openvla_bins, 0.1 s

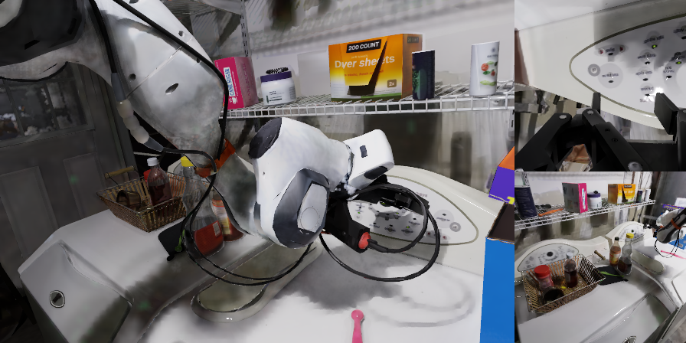R 287 62 633, 82 32 48, -43 -22 88, 56. Camera 416, -13 -95 -29

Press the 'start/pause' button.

128 128 128 127 128 128 255
